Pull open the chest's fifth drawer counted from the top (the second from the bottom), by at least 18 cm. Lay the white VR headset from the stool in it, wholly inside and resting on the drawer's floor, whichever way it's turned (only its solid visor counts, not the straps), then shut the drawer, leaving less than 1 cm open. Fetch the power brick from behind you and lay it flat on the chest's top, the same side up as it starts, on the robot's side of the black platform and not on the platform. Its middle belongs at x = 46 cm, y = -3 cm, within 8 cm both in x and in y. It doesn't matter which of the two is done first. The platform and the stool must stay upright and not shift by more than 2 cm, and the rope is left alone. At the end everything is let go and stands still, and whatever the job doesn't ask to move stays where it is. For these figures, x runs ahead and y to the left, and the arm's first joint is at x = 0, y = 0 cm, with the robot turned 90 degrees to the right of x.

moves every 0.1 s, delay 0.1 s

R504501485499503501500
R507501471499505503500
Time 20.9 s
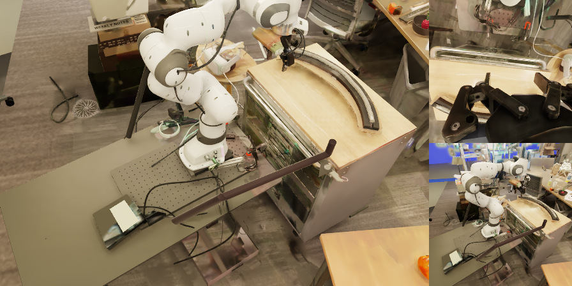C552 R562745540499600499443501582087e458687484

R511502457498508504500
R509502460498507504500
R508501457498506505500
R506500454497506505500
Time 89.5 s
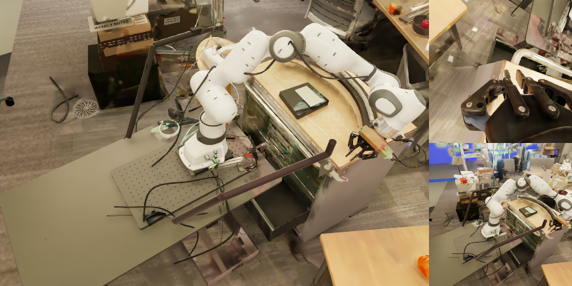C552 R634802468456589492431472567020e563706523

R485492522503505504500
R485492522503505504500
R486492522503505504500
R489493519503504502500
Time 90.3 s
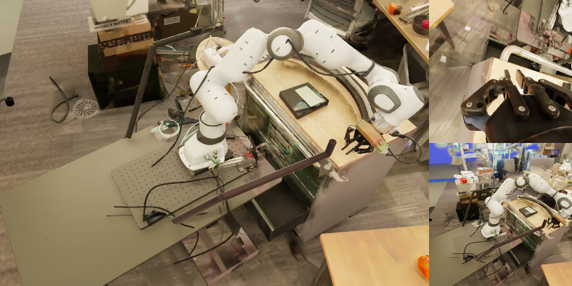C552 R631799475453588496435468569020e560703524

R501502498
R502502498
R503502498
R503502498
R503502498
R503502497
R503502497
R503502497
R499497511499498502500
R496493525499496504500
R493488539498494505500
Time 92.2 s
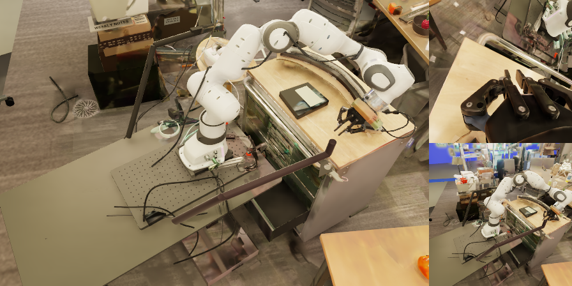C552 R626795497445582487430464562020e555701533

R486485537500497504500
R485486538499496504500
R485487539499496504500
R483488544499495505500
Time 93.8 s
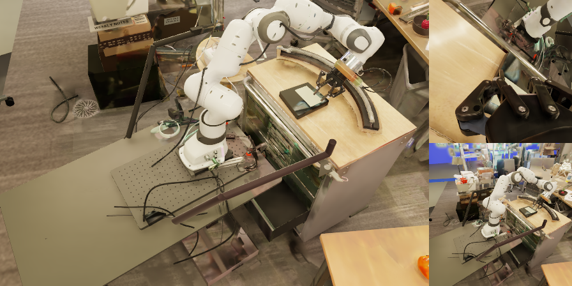C552 R613790544441574469422458547043e546699545

R482490533498495502500
R481490534498495502508
R480490535498494502508
R477490539498494502505
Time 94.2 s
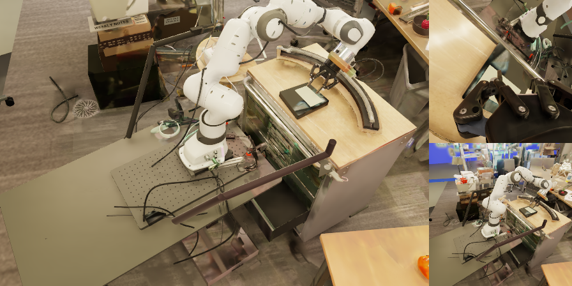C552 R608789555442573464420458543051e543699549

R481491531498495502500
R479491532498495502508
R478491533497494502508
R476491537497494502507
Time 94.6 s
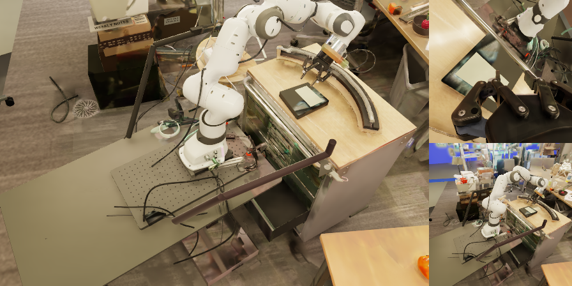C552 R603788565444572460418457538058e540699552

R480492531497495501500e495501506
R479493532497494501508e495501506
R478493532498494501508
R475492535498494501505
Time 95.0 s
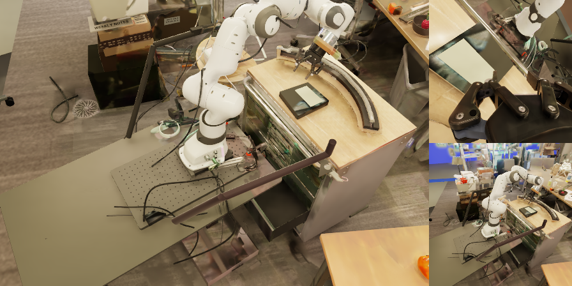C552 R597787576446571455416458533067e538700555

R480491528498495501500
R478491529498494501508
R476492531498494501508
R473493535498493501505
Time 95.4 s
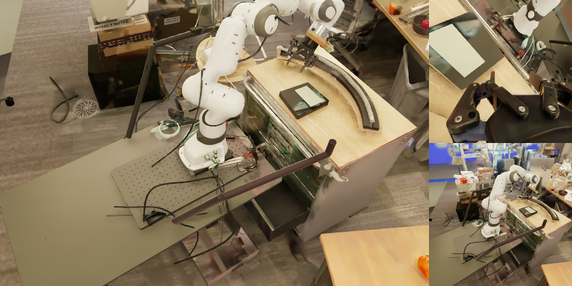C552 R591786586449571451414457528074e536700557

R478495529498494500500
R476496530497494500510
R475496531497494500511
R472496534497493500510
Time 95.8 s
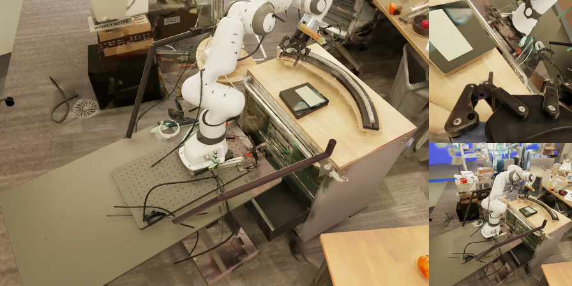C552 R584785595453571448412458522082e532701559

R477497528498494500500
R475497529498494500500
R474497529498494500500
R471497533498493500500
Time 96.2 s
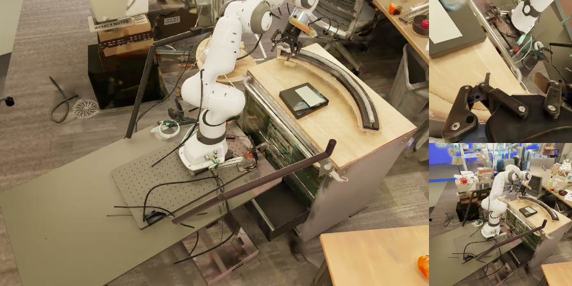C552 R576784605458572445410459516088e529702563

R475498527498494500500
R473498528498494500500
R471499529498494500500
R468498532499493500500
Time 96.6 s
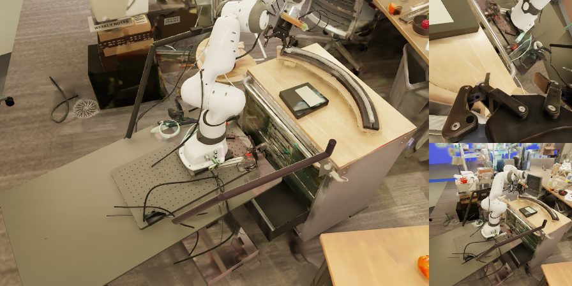C552 R569783613462572442409460509088e526703566

R473499527499494500500
R471499528499494499500
R469499528499494499500
R466500530499493499500e492515514
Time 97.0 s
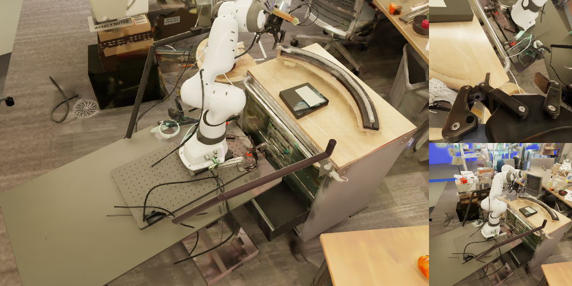C552 R560783622467573440408461502088e523705569

R471500525499494500500e495514512
R470500525499494499500
R470501525499493499500
R467501527500492498500
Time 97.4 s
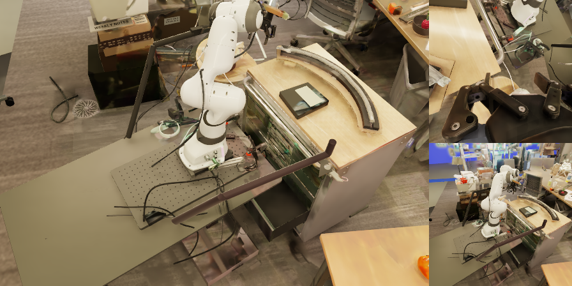C552 R551783630472574439408462496088e520707571

R472501522499493498500
R469502523499493498500
R467503524500493498500
R464503526500492498500
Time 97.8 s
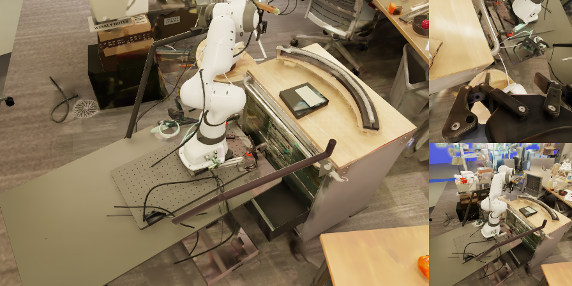C552 R542783637477576439408463488088e517710574

R471503521500493498500
R469504521500493498500
R467505521500492498500
R462506524501492498500
